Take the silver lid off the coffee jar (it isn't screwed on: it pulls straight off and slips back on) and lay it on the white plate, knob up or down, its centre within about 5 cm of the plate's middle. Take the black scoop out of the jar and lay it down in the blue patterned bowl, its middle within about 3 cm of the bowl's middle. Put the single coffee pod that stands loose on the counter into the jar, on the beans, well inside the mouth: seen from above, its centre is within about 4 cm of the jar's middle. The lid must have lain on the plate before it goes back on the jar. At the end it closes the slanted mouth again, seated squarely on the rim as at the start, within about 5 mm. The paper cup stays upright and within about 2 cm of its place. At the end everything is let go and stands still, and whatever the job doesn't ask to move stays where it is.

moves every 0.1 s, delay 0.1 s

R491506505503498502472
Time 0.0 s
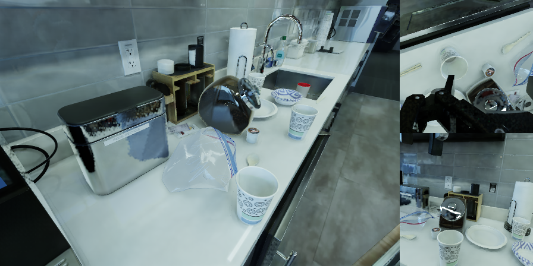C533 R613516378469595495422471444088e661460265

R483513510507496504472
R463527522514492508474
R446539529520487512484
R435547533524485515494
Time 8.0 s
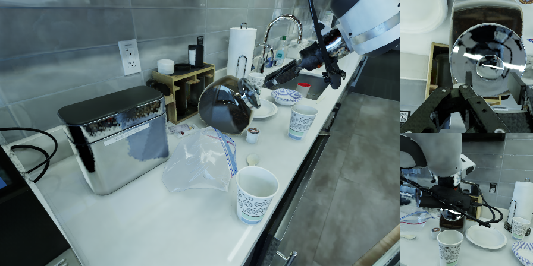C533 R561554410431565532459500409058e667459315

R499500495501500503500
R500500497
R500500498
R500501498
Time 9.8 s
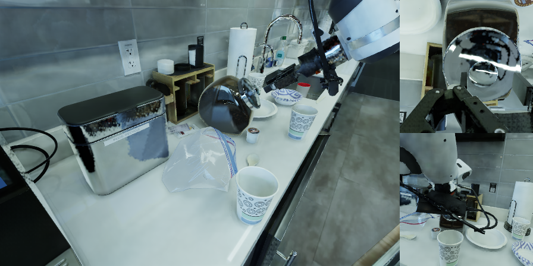C533 R559558409429563531459500409059e670463321

R482508513
R484506512e493508523
R486504511e494508519
R489500511
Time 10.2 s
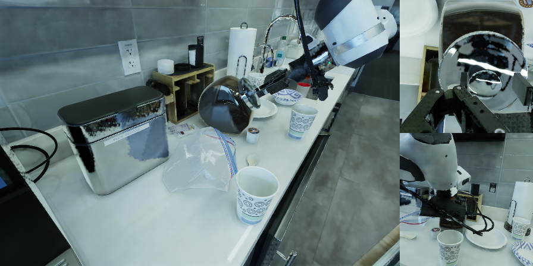C533 R554563410429564531460499408059e668466330

R492497511
R495495510
R497494508
R498494507
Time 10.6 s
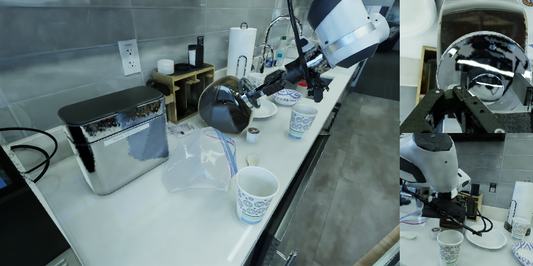C533 R552564411429564531460500408059e667467333

R498494507
R498494507
R498494506
R499496504
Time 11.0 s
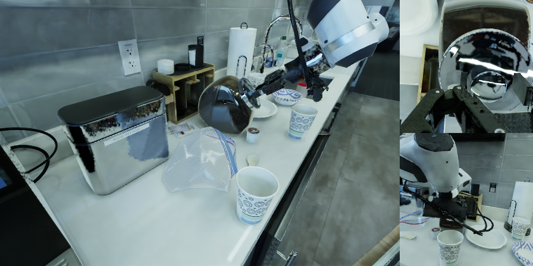C533 R552563413429563531459500409059e667467333

R499498502
hold
hold
hold
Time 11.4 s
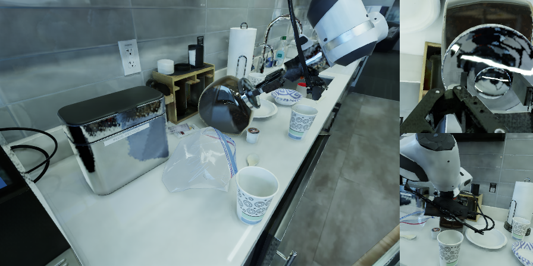C533 R552562413428562532459500409059e667467333

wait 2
R501500499499499499460e495495495
R500500499499499499460e495495495
R501500499499499499460
R502501499499500499460
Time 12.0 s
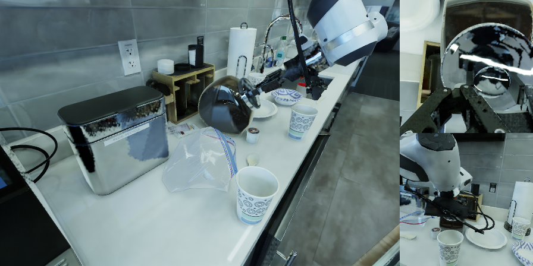C533 R551562413428562531460500408042e667467333

R502502499499500499460
R502502499499500499460
R502502499499500499460
R502502499
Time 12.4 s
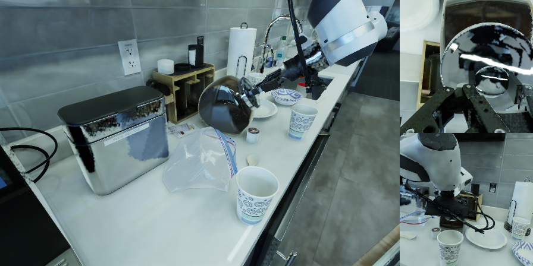C533 R551562413428562531460499408042e667467333

R502502499
R502502499
R502502499
R502502499
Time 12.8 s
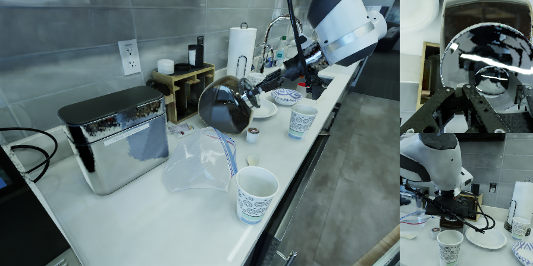C533 R551562413428563530460499408042e666466332

R502502499
R502502499
R502502499
R502502499
R502502499
R502502499
R502502499
R502502499
R502502499
R502502499
R502502499
R502502499
R502501498
R503500497
R505497495
R506495494
R507492493
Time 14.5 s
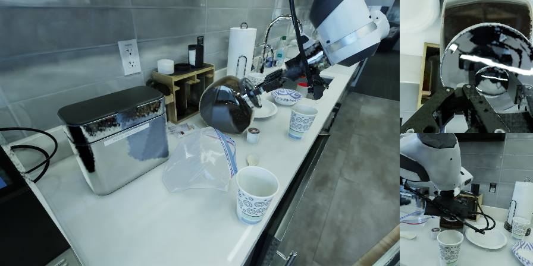C533 R553562412429563531460500408042e667466330

R507489493
R511484492
R514479492499500500490
R520480503498500497490
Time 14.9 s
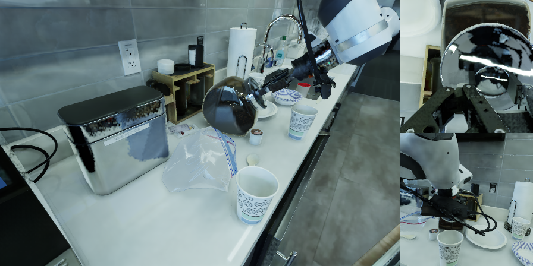C533 R558560410430564531460500409042e667463323

R522481514497500494490
R524486534495500488490
R525490549493500483490
R528494564492501479490
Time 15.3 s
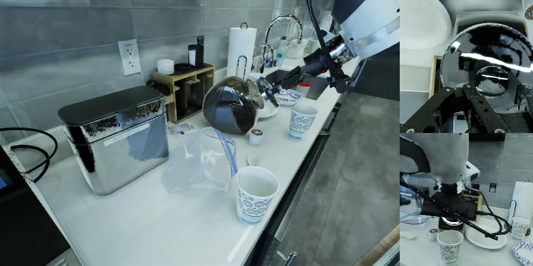C533 R571561413436572527459497409042e658457313

R529495575491501476490
R523498578491501474490
R509494564495500479490
R502498566495500476490
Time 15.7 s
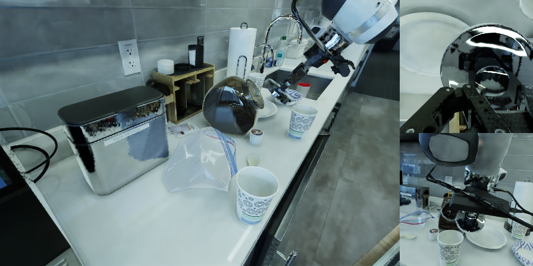C533 R584563430451585518456494410042e632455315

R485512565493499473490
R474520571491499470490
R455528567490499471490
R442535560491499473490
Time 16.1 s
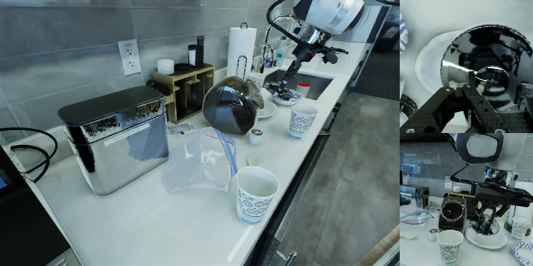C533 R586570443475596509453496412042e603467325

R441533548493498478490
R445526539496497483490
R454514532498496490490
R459504527500496495490e495529523
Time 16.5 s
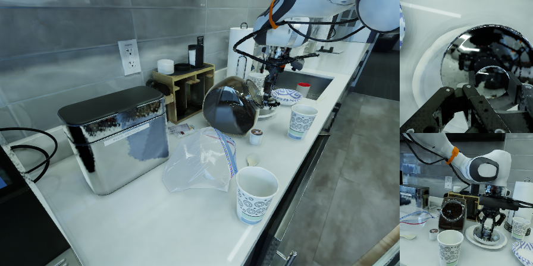C533 R577589452497600499451498413042e586486337

R464497522501496499490e501517517
R465496517502496501490
R468499514503496502490
R469504511503496502490
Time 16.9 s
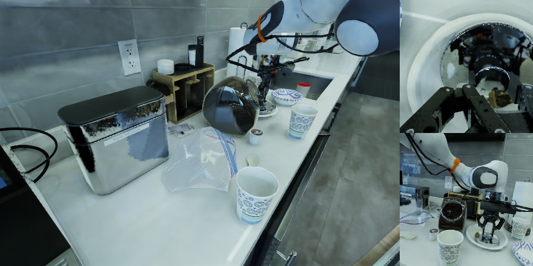C533 R575594455501600497451498413042e584493341

R470504510503497502490
R471505510503497502490
R471505510503497502490
R471505509503497502490
R471505509503496502490
R471505509503496502490
R471505509503496502490
R471505509503496502490
R471505509503496502490
R471505509503496502490
R471505509503496502490
R471504509503496502490
R471504509503496502490
R471504509503496502490
R471504509503496502490
R500500500500500500490
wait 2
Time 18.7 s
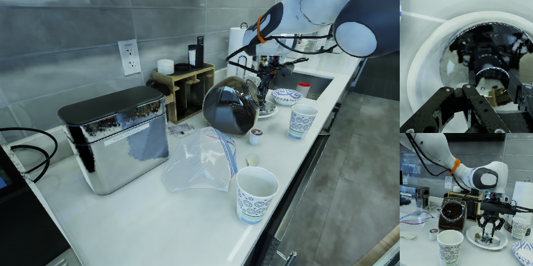C533 R577594455501600497450498413042e584494342

R493500499
R487494498
R484489497500497500490
R484489497500497500490
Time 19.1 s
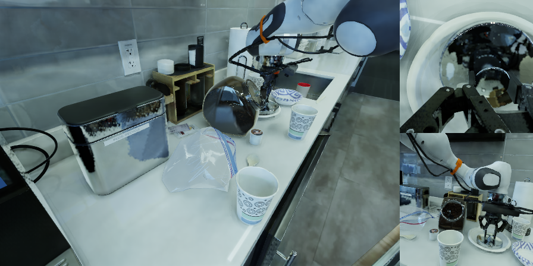C533 R579594455501600497449498414042e585494343

R484489497500497500490
R482490497501497501490
R481490498501497501490
R481490498501497501490
R479489499501497502490
R478488500502496502490
R474488502503496504490
R470487505505495505490
R466488507506494507490
R462489509507494508490
R459490511507494509490
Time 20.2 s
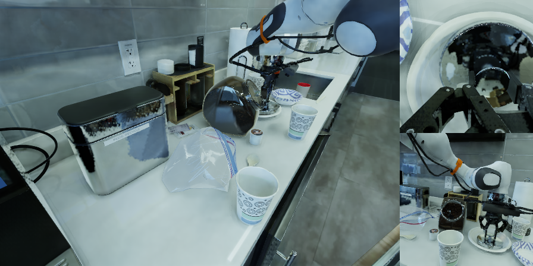C533 R580594456501600498448499414042e585493343

R457490511507493510490
R458490509506493510490
R460490507505493509490
R463488506505493508490
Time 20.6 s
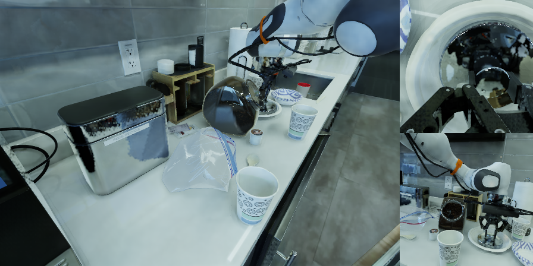C533 R577595457498600500449499414042e585494343

R464486506504494507490
R465486505504494506490
R465485505504494506490
R465485505504494506490
R466485505504494506490
R466485505504494506490
R466485505504494506490
R466485505504494506490
R466485505504494506490
R466485505504494506490
R466485505504494506490
R466485505504494506490
R500500500500500500490
hold
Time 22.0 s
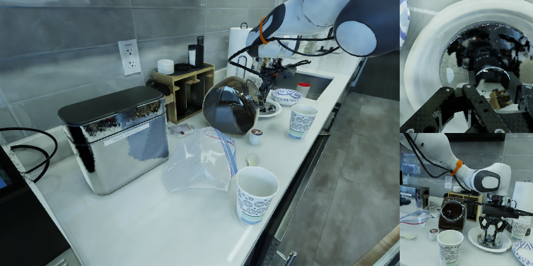C533 R577595457497600501449499414042e585494343

hold
R492498500
R490496497
R487495497501497500490
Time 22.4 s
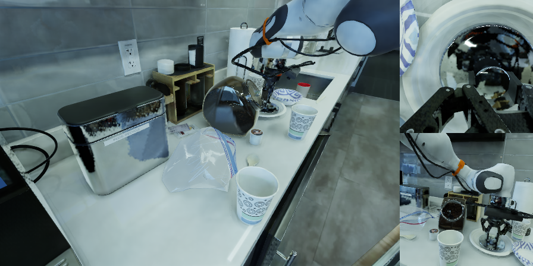C533 R582596458498600500447499415043e586494344

R486495497501497501490
R484495497501496501490
R483495497501496501490
R482495497501496501490
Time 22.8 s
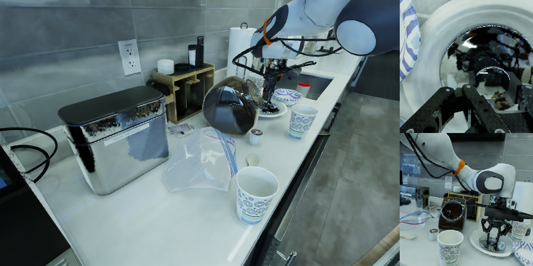C533 R582596457498600500446499416042e586493344

R482495498501496501490
R479490498501496501490
R475485498501496501490
R467474500501496501490
R460462501501496501490
R454450502501496501490
R449438504502496501490
R453427507504496502490
R459420507504496503490
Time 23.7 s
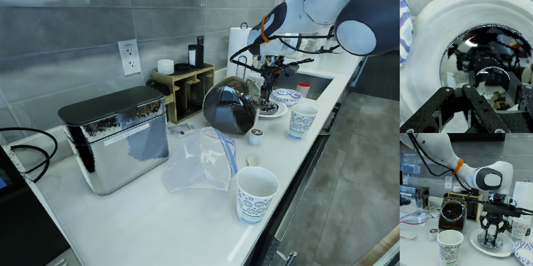C533 R578591457500600497446498416043e586493343

R465421506504496504490
R468424504503496504490
R470434503503496504490
R470443502503496504490e512479492
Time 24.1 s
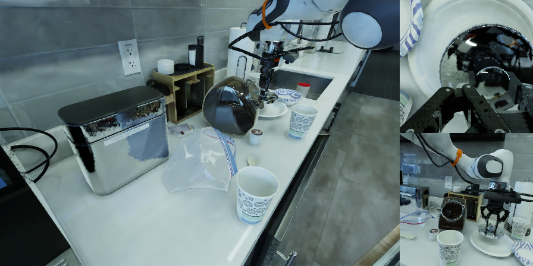C533 R577579457500600498447498415042e587490342

R470452502504497503490
R470458503504497504490
R468462503503496504490
R468463502503496505490
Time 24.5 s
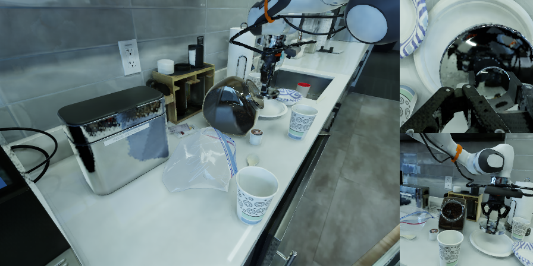C533 R577577457501600498446499416043e588488341

R468463503503496505490
R468462503504496505490
R472465502503497504490
R481474500502498503490
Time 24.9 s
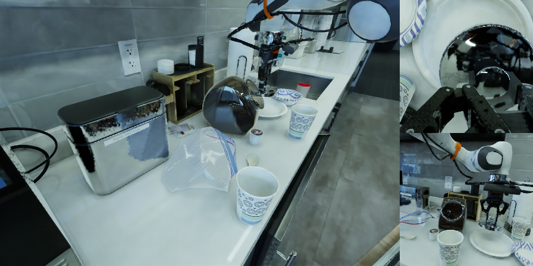C533 R572571458499600500448500414043e589487341

R491487499
hold
R502507499
R503509500
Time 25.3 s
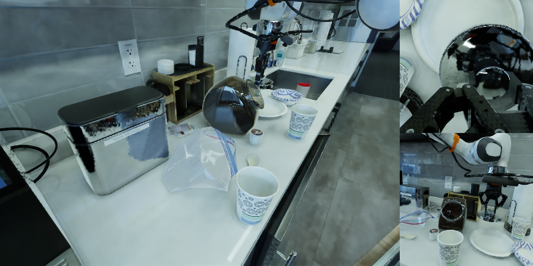C533 R569566458497600501449499414043e590485340

R503508501
R503506502
R502503503
R501501503
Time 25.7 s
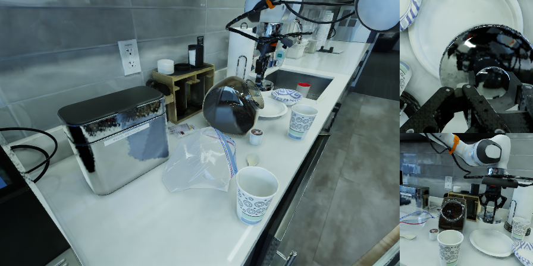C533 R569568457497600500449498414043e590485340

R501500503
R501499504
R501499503
R501499503
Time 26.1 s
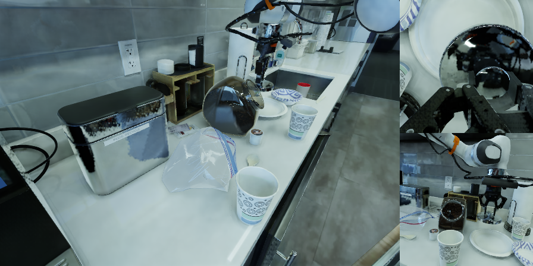C533 R569568458497600500449499414043e590485340

R501499502
hold
hold
hold
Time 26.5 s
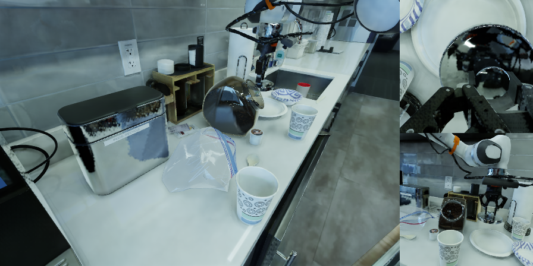C533 R570567458498600501449499414043e590485340

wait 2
R501503500e501500501
R507510500498501500490e506499505
R515520499496502499490e514497510
R523529498495502499490e523494516
R526533497495503499490e532490519
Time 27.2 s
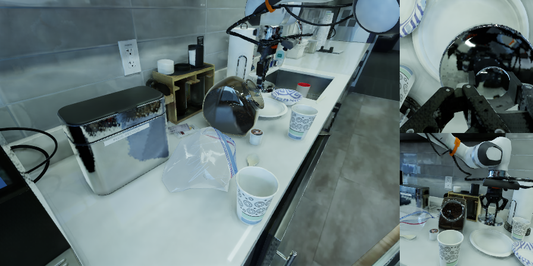C533 R573573459501600499448499414043e592486343

R522527495495502500490e539485517
R514515493497501502490e543479513
R505501493499500503490e545475507
R497489493502498504490e543472502
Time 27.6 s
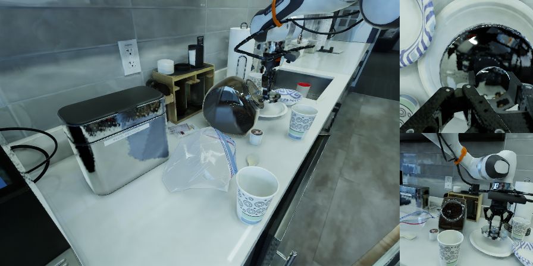C533 R582584460504600495447498415043e600485349

R492481493503497504490e539472497
R490478493504497504490e532474494
R490480492503498503490e524479492
R492485491502499502490e515483492
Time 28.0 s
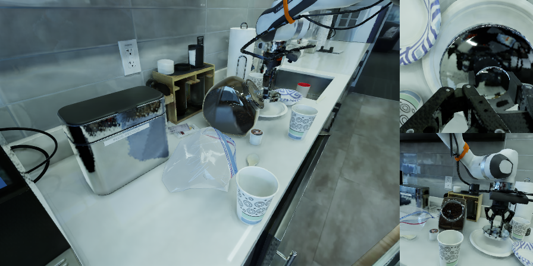C533 R581581461501600499449500414043e609481351

R494489491
R495492491
R495493491
R496492492
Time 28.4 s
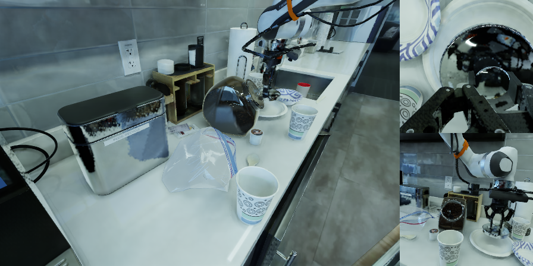C533 R580580461501600499450500414043e611480350

R497492492
R499493494
R500496497
hold
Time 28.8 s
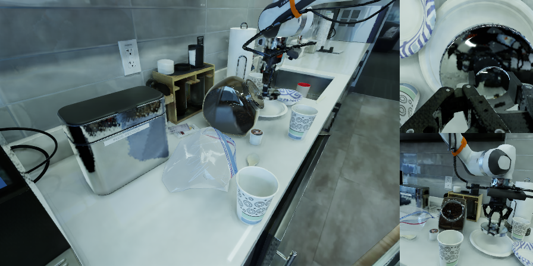C533 R579577459500600500450500413043e612478349

R500502501
R500503501
R499503502
R499502502
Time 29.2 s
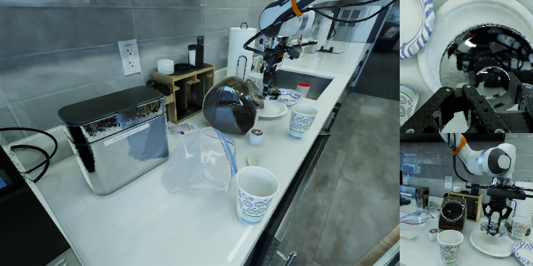C533 R580578458500600500450500414043e612477348

R499501502
R499501503
R499501502
R499501502
R499501502
R499505502
R499509502
R499517502
R498524502
R498529501
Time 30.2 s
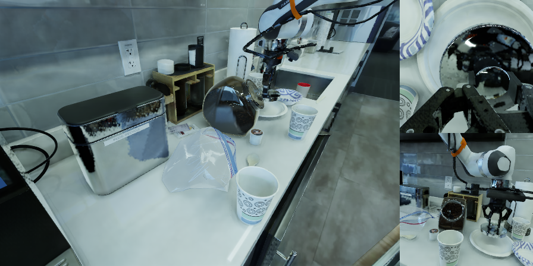C533 R579581459501600500450500413043e611479349

R498532500
R498532499
R497531499
R494524499
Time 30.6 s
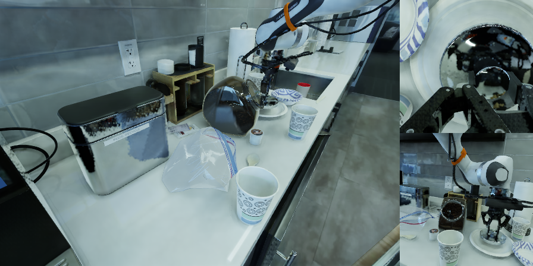C533 R579591459502600500450501413043e610482352

R490518498
R486510498
R483504498
R481500498
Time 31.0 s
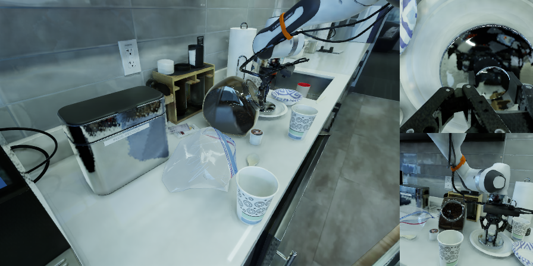C533 R577596458501600500450500413043e609484353

R480499499
R480499500
R480500500
R480501500
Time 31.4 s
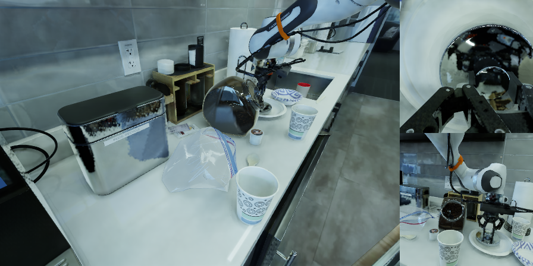C533 R571595458501600500450501413043e607485353

R481501500
R482501500
R484501499
R488500499
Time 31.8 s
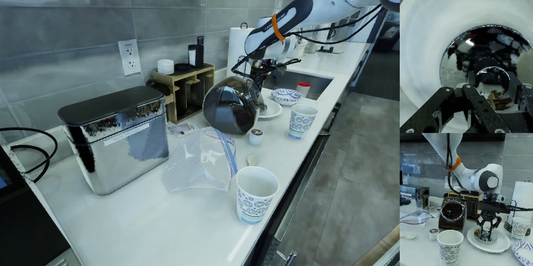C533 R566596458500600501450501413043e606486353

R491500499
R494499499
R496499499
R498499499
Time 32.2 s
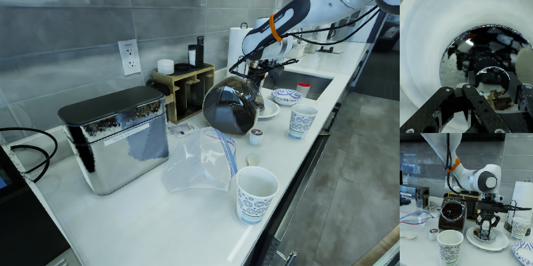C533 R565596458500600502450501413043e605486353

R498500498
R498500498
R498500499
hold
